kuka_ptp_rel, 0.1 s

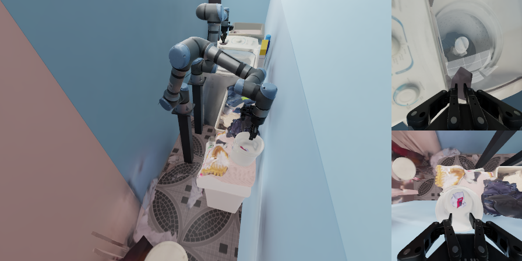R joints -111 -114 -80 -79 87 159, 546 -595 966, -7 -4 -100, 0 100 -4, 50. L joints -3 -104 -94 -79 89 101, 172 767 965, 1 -10 -99, -26 -96 9, 18. Camera 440 -1329 1738, -20 66 -73, 97 26 -4

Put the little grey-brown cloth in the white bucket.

R: GRIP(50.5)
L: PTP_REL {A1 0.92, A2 -0.97, A3 2.23, A4 -2.80, A5 -1.61, A6 -4.21}
L: GRIP(0.4)
